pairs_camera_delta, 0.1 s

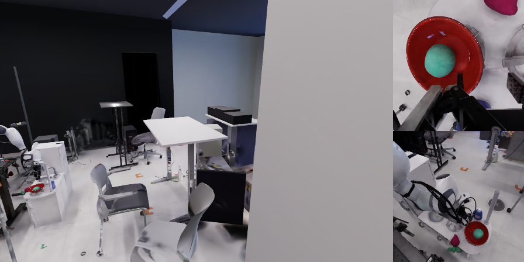R -1843 562 2292, 12 99 -6, -34 10 93, 60. Camera 1276, 0 -96 -26

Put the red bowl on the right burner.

position x=-17 y=+4 z=-5 rotation rx=+2.3 ry=-6.1 rz=+2.9
